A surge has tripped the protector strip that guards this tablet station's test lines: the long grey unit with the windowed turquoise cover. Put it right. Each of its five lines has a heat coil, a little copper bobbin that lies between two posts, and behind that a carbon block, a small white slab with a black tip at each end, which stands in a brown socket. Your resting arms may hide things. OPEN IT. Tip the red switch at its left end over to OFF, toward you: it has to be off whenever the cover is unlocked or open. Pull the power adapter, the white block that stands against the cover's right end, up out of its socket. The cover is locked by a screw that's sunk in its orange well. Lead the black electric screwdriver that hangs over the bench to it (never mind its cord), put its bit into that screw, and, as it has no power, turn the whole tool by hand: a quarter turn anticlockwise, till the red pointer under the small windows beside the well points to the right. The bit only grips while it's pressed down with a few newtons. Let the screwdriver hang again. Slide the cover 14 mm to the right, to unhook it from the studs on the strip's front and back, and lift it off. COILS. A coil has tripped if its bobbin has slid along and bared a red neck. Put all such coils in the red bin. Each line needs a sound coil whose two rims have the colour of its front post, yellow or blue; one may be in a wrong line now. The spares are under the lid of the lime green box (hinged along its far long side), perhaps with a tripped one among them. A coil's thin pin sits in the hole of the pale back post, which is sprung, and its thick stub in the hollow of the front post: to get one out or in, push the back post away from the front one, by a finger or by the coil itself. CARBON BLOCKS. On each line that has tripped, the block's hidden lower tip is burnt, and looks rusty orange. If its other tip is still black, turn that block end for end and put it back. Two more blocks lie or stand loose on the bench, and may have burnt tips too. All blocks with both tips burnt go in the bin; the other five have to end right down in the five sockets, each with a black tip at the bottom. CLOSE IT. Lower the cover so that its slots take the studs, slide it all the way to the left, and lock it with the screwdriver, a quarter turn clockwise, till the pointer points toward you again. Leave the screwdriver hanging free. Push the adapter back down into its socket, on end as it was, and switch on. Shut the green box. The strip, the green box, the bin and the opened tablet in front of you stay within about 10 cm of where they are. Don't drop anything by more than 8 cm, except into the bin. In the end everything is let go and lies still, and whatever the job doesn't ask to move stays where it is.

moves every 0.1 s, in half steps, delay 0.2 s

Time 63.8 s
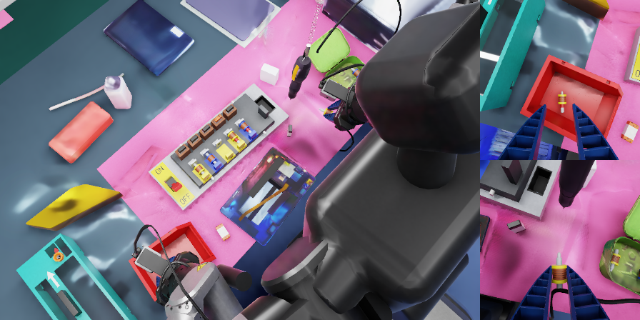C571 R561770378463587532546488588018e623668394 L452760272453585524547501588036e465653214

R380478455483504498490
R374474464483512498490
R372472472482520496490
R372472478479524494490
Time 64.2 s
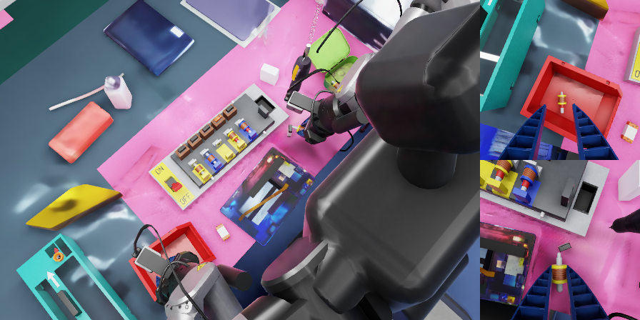C571 R541769364466592519544497590018e604675396 L452760272453585524547501588036e465653214

R369476484480528492490
R369482484480530489490
R375494478478530485490
R375502478480530484490
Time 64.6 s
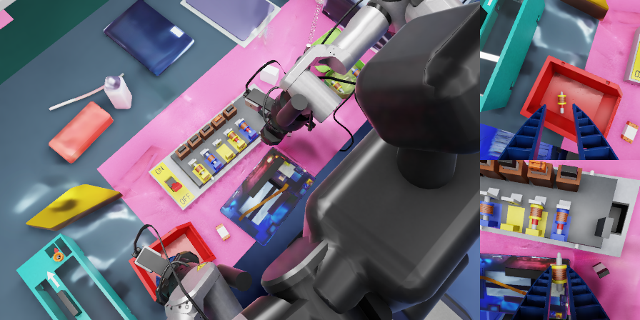C571 R515765357477597508561508579018e579677392 L452760272453585524547501588036e465653214

R398508480484524485490
R418510485487518488490
R457506496493508493490
R483500500
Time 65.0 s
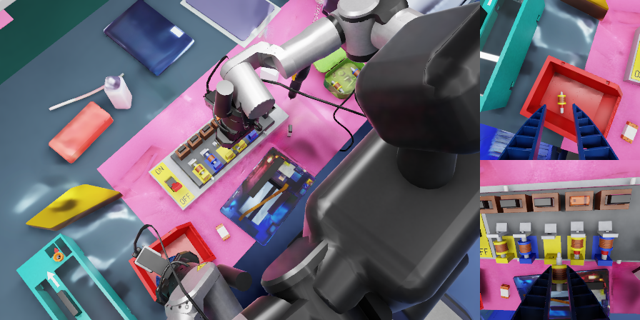C571 R493766352489599496576511565018e560678381 L452760272453585524547501588036e465653214

hold
hold
hold
R497504500
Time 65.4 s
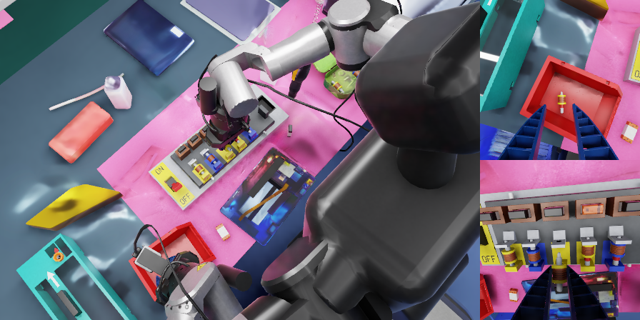C571 R490767352491599495578510562018e555678377 L452760272453585524547501588036e465653214

R497510500
R499516501
R501518501
R501518501
R500518500
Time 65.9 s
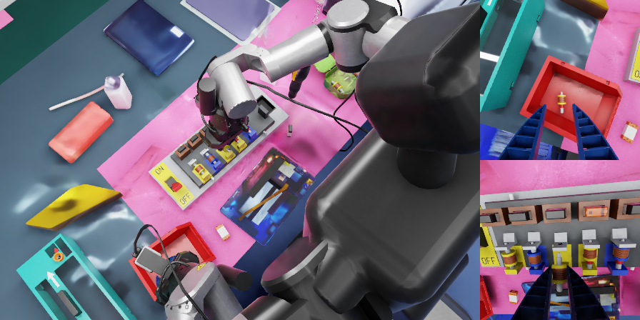C571 R489768352491599495577511563018e555679376 L452760272453585524547501588036e465653214

R497514503501500501490
R497510506504500504490
R496508507506500505490
R495508511506502505490
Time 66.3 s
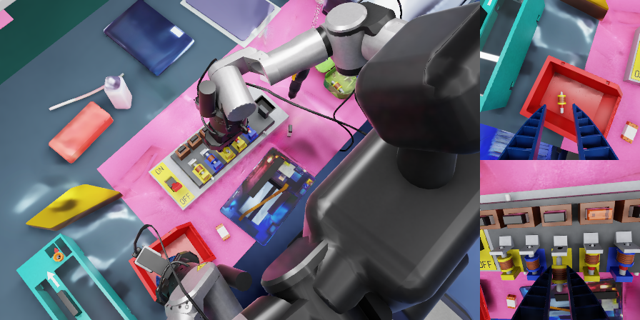C571 R489771352490599495577511563018e554680375 L452760272453585524547501588036e465653214

R492508514514502511490
R491508519523502519490
R492508517522500521490
R491506519519498518490
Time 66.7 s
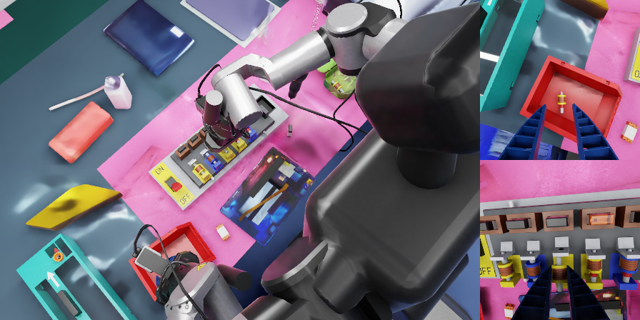C571 R487772353483598503577511563018e556681375 L452760272453585524547501588036e465653214

R493506516522500518490
R497506511525502521490
R499506510526500522490
R499506510528500523490
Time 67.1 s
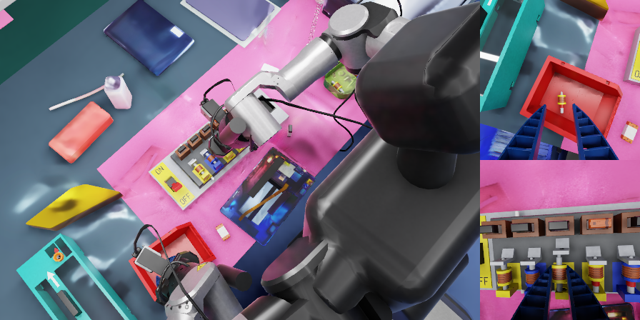C571 R486774354470594517575512565018e558683376 L452760272453585524547501588036e465653214

R499502510517500514490
R500500508507500504490
R500498508
R503498506
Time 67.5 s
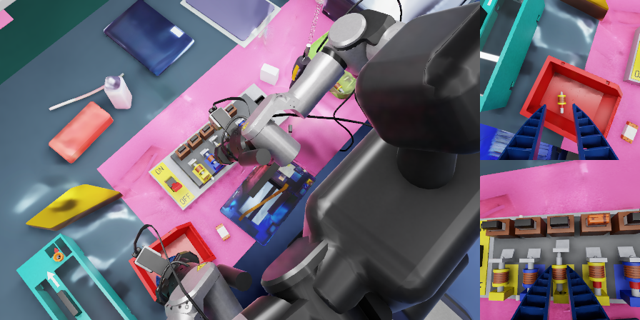C571 R486775354459587529573512567018e560687375 L452760272453585524547501588036e465653214

R503498506
R506498503
R508500500
R507500498
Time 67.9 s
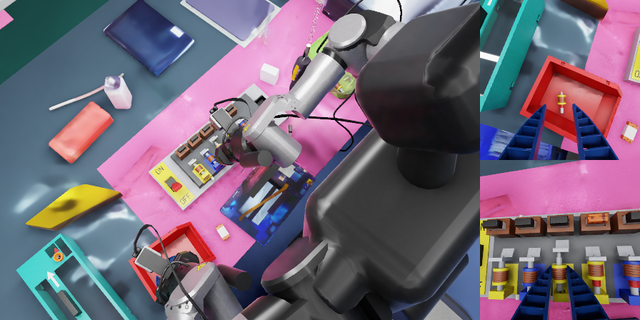C571 R486775354459586530573512567018e560687375 L452760272453585524547501588036e465653214

R506502500
hold
hold
hold
